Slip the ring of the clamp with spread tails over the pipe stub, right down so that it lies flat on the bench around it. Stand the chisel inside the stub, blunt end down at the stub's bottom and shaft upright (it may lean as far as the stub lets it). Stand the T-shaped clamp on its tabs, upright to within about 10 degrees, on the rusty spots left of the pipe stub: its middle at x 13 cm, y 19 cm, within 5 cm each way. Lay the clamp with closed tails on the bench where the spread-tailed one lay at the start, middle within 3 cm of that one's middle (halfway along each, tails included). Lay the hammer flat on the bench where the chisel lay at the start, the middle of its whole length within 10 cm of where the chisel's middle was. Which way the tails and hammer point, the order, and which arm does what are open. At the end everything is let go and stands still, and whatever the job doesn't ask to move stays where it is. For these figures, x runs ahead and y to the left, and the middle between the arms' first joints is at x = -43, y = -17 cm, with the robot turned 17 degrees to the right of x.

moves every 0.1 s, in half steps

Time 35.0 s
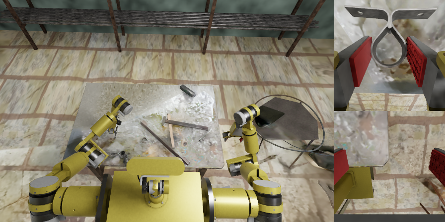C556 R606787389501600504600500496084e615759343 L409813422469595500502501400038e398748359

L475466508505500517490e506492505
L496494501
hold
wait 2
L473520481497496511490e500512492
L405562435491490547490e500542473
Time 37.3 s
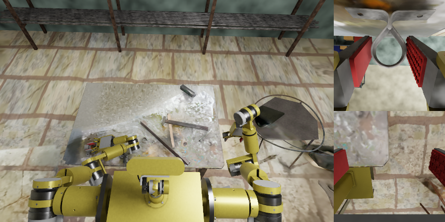C556 R606787389501600504600500496084e615759343 L370831396410543499502503400038e404766343

L500510500
L500504500500500500520
L500502500500500500520
L500500500500500500519
L500500500500500500509
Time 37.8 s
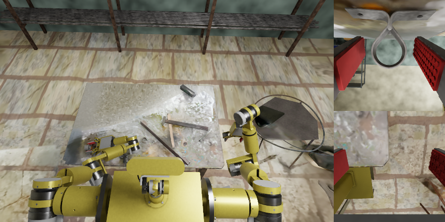C556 R606787389501600504600500496084e615759343 L370832396410543499502503400055e405766343

hold
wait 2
L500488500
L499476498
L499472498
L500474500e496506493
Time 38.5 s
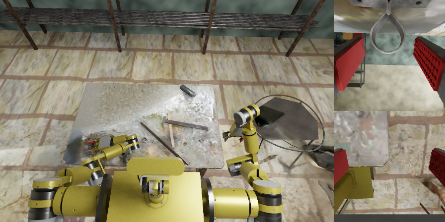C556 R606787389501600504600500496084e615759343 L370827396410543499502503400055e402766343

L500484500e502504493
L501484498
L500476500
L500474500
L500474500
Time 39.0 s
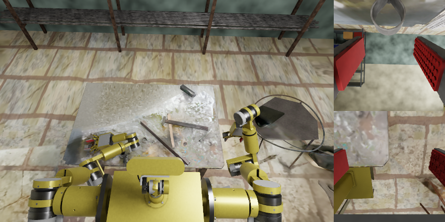C556 R606787389501600504600500496084e615759343 L370821395410543499502502400055e401767342

L500482500
L500494500
hold
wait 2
L504500499501496498500e503498503
L514500498509488487500e505496503
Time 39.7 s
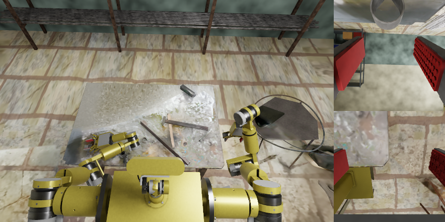C556 R606787389501600504600500496084e615759343 L371820395412546497506505400055e400767342

L529500493517480474500e504498501
L542496493524470463500e505496503
L551490495528460456500e509494503
L556480498533452450500e512492505
L556470500536446447500e511494503
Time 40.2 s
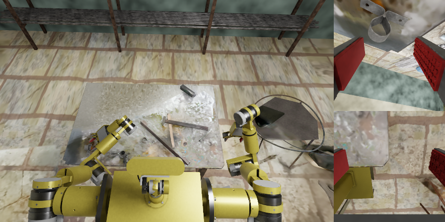C556 R606787389501600504600500496084e615759343 L383817393438577486544520412055e402766342

L551462501536442447500e513494500
L542456502537440449500e515496500
L534452500535440452500e516496497
L525454499530442455500e516496497
L516458497526448461500e516494499
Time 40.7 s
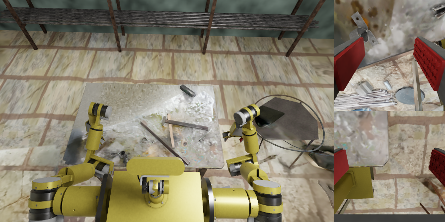C556 R606787389501600504600500496084e615759343 L392805393485599492589510456055e405765342

L509464495522458468500e514496498
L505472494516468476500e510498499
L501484496508480485500e504496501
L500494500503492495500e502498501
hold
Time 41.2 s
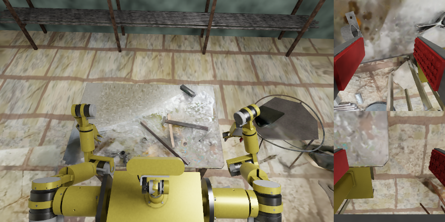C556 R606787389501600504600500496084e615759343 L392800392500600500597500476055e407765342

hold
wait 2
R495502506e501498502
R486508517499502502500e499496504
R473516529497504505500e501490510
R460524541494506508500e500486515
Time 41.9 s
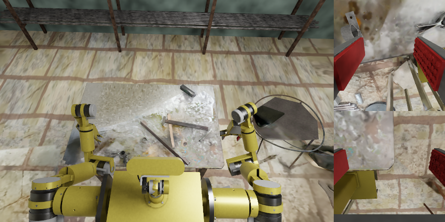C556 R602790394498600502600502493084e615758344 L392800392500600500597500476055e407765342

R453534550492510509500e500480519
R444542557493514511500e500478521
R440550556491516511500e501476523
R441556554489520512500e501472525
R445560552487526512500e501470525
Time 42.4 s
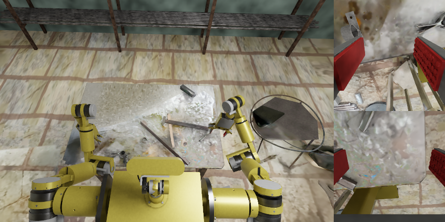C556 R586803409486599495596512476084e615752350 L392800392500600500597500476055e407765342

R453562550487530512500e499468525
R462564545488532510500e501470523
R471564542488534508500e500470521
R483558539490536507500e500470519
R493552533492534507500e501474516
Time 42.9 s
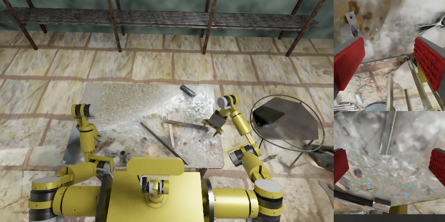C556 R577820421475596491582517446084e615744355 L392800392500600500597500476055e407765342

R501548529493532504500e500478515
R506538525494528502500e500480513
R508528519496520501500e499484509
R507514510498512501500e500490506
R503504503e499496502
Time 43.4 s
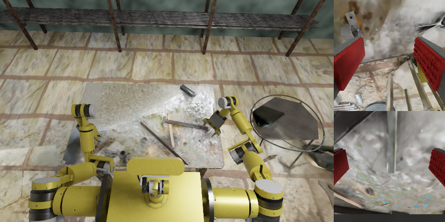C556 R578828426472596493570516430084e615741358 L392800392500600500597500476055e407765342

hold
hold
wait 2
R502512501500498500495
R505524503500496500495
R502522501500498500495
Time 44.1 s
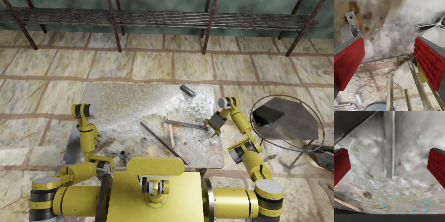C556 R579831426472596493571516431080e615740358 L392800392500600500597500476055e407765342

R501520502500500500490
R501520502500500500490
R498520501500500500490
R496520501500500500490
R496520501500500500490
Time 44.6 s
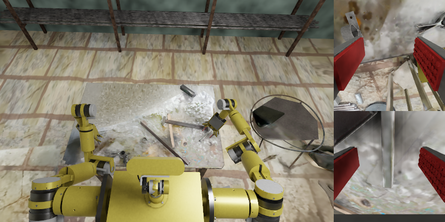C556 R579836427472596493571516431064e612740359 L392800392500600500597500476055e407765342

R498520501500500500490
R498516501499500498490
R498512501499500498490
R498506501500498500490
R500502500500500500490
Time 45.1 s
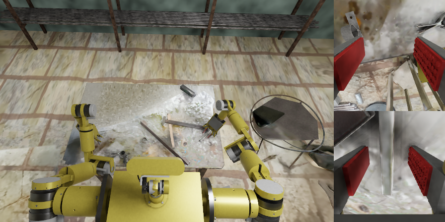C556 R579839427472596493571515431045e610739360 L392800392500600500597500476055e407765342

R500500500500500500490
R500500500500500500490
R500500500500500500490
R500500500500500500490
R500500500500500500490
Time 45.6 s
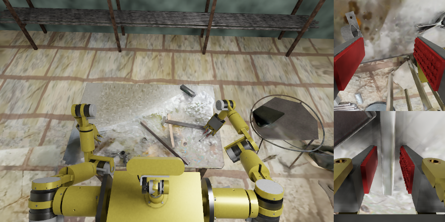C556 R579839427473596493571515431025e610739360 L392800392500600500597500476055e407765342

R500500500500500500490
R500500500500500500490
R500500500500500500490
R500500500500500500493
R500500500500500500495
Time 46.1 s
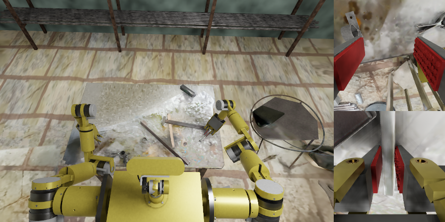C556 R579839427472596493571515431014e610739360 L392800392500600500597500476055e407765342

R500500500500500500495
R500488500500500500505
R500476500
R498476501
R501474502
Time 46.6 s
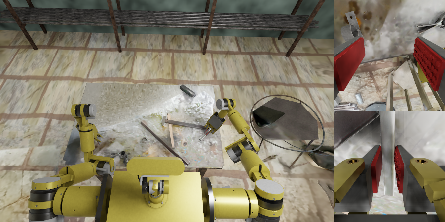C556 R578834427472596493571516431014e612739359 L392800392500600500597500476055e407765342

R501472502
R500474500
R500488500
hold
hold
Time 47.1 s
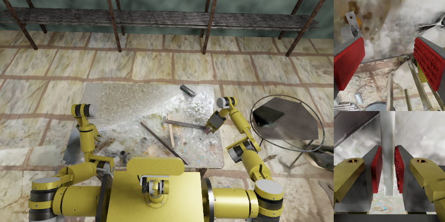C556 R578831427473596493571515431014e612739359 L392800392500600500597500476055e407765342

hold
hold
R470484532512490498500e489494505
R383436603545462497500e463486516
R265364649577432499500e436480524
R328400588551454501500e457486515
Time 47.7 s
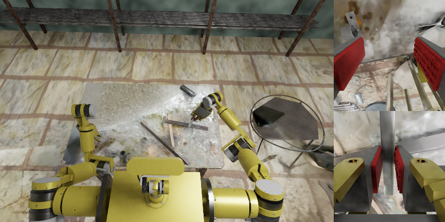C556 R549814448471594519587534464014e605736362 L392800392500600500597500476055e407765342

R292376553554452504500e454486512
R217326539574434509500e440480514
R305380505544456507500e457484509
R404440487520478504500e476490505
R448468495511488503500e488496502
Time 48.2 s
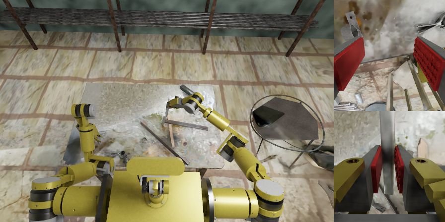C556 R505788454456580540589543512014e596733365 L392800392500600500597500476055e407765342

R482490495
R502500501
hold
hold
R497504503502500499500e498502499
R491512513508498500500e494512495
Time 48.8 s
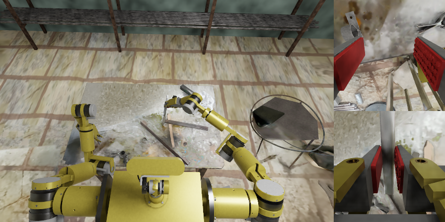C556 R504787455455579542589543514014e594734364 L392800392500600500597500476055e407765342

R484526524515498500500e493526490
R476538530521496500500e486538483
R463544530527492500500e484548476
R450550522531488499500e480556470
R435552507535482500500e479560465
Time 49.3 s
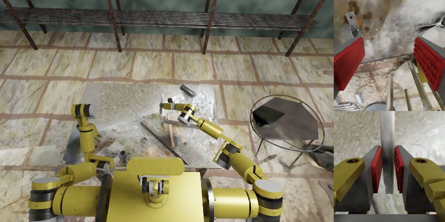C556 R494797463452567557588537531014e590745359 L392800392500600500597500476055e407765342

R419548487538476501500e478564456
R404548458539470498500e475566451
R386544428540464500500e473564447
R374540396538458501500e474560443
R369540366534454502500e474556443
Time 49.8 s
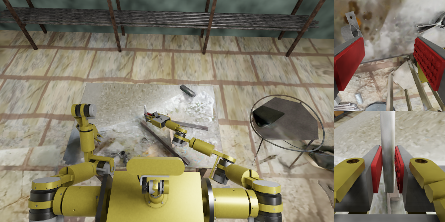C556 R465807446431543558570518569014e584761345 L392800392500600500597500476055e407765342

R370536341531452505500e476550441
R380532326527454506500e478546442
R393526321523456506500e480538448
R412522330518458505500e484528455
R433516351512466507500e486522462
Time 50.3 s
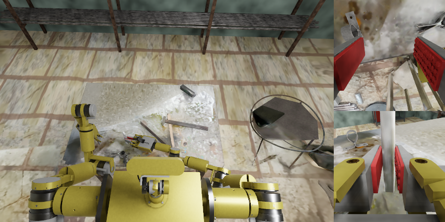C556 R436813401410528533535503594014e579771332 L392800392500600500597500476055e407765342

R455514386511474503500e488518466
R475508432505486503500e492510481
R493504477e498504494
R499500496
hold
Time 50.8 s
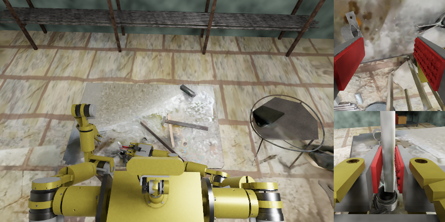C556 R431815389407525526526500596014e578773328 L392800392500600500597500476055e407765342

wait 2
R499502498
R499502496
R501502496
R501502496
R499504496
R499502496
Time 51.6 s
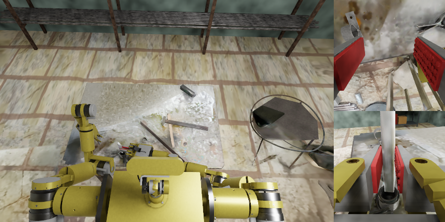C556 R431815388407525526526500596014e577774328 L392800392500600500597500476055e407765342

R499502498
R500504500
R500506500
R500504500e491506486
R500502500e491506486
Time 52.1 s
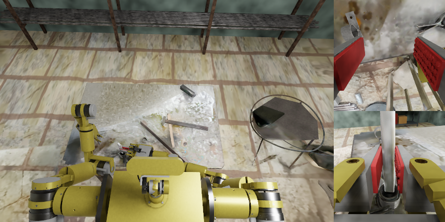C556 R431816388407525525526500597014e577774326 L392800392500600500597500476055e407765342

hold
hold
hold
hold
R499504498
R497508497
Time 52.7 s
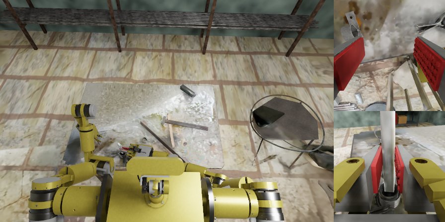C556 R431817388407525526526500596014e576775325 L392800392500600500597500476055e407765342

R498512499
R500514500
R500520500
R500524500
R500526500
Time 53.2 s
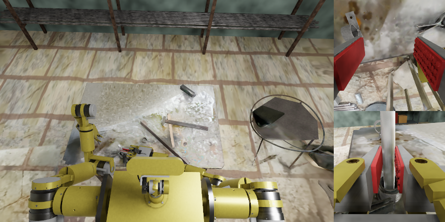C556 R431822387407525525526499597014e573775323 L392800392500600500597500476055e407765342

R500526500
R500516500
R500510500
R500506500500500500526
R500502500500500500526
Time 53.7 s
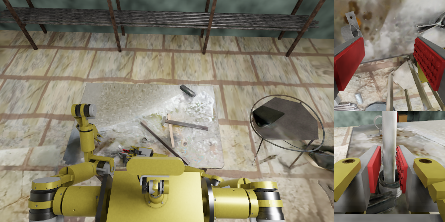C556 R431825387407525525526499597026e570775322 L392800392500600500597500476055e407765342

R500500500500500500521
R500500500500500500506
hold
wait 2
R511496496500500500509
R522492495500500500509
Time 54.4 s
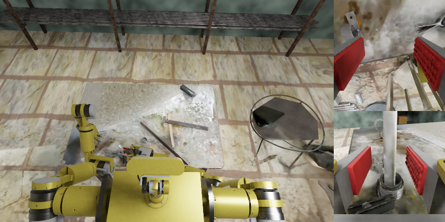C556 R432823387406524525526500597042e572775321 L392800392500600500597500476055e407765342

R525496492500500500507
R515498495
R513498496
R513492496
R515494495
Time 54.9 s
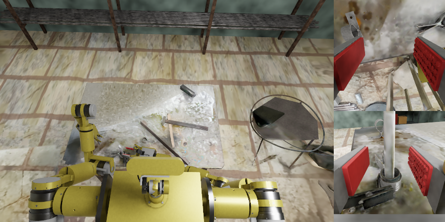C556 R436822386406524525526500596046e578777321 L392800392500600500597500476055e407765342

R515494495
R513496496
R511496496e510506491
R511496496e509506489
R512496498
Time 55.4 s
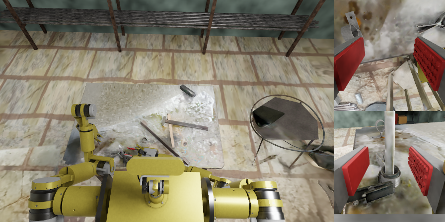C556 R440820385406524526526500596046e583779320 L392800392500600500597500476055e407765342

R510498497
R510490497
R511478496
R511478496
R508488498
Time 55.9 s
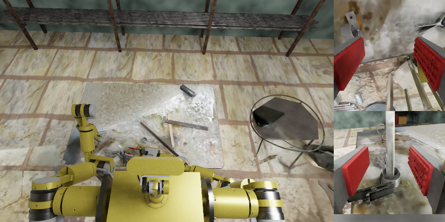C556 R442817384406524525526500596046e588779321 L392800392500600500597500476055e407765342

hold
hold
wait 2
R504500511498502501500e499498504
R510498541494510500500e499496509
R525496582485522500500e498494513
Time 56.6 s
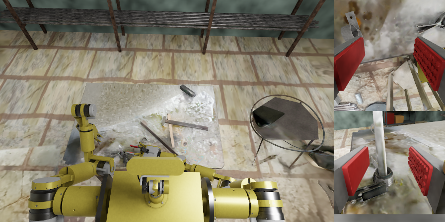C556 R445817390408526530532504595046e588778323 L392800392500600500597500476055e407765342

R541492619478534503500e497490518
R558490648472544504500e496488522
R578490665465552509500e494484527
R599490675460558512500e492482530
R618492675457564515500e491480532
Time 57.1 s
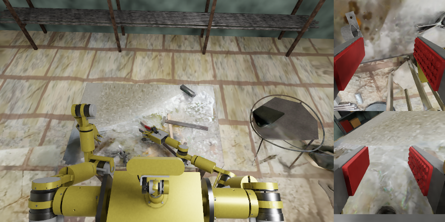C556 R466816432428535560570535563046e587774330 L392800392500600500597500476055e407765342

R634496664452570521500e490476535
R646502648451572525500e490474536
R651508623450572528500e491470538
R650514594447574531500e490468536
R641518566447574533500e488468537
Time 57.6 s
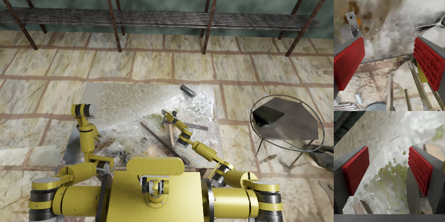C556 R507820465466557575572567482046e584767339 L392800392500600500597500476055e407765342

R628520534449570532500e490468535
R606520505451566532500e490468530
R589520483451564532500e490468530
R567514467453558531500e490468528
R549510454458552526500e491470524
